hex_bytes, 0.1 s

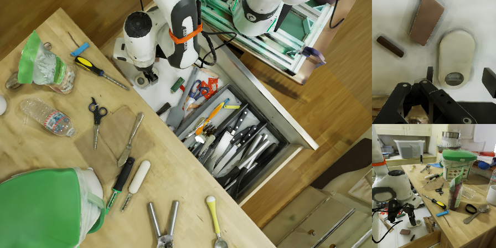R -158 922 227, -11 99 -12, 59 -3 -81, 69. Camera 771, 0 100 3, 100 0 0

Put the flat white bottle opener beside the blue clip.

80480880B8017F7802380
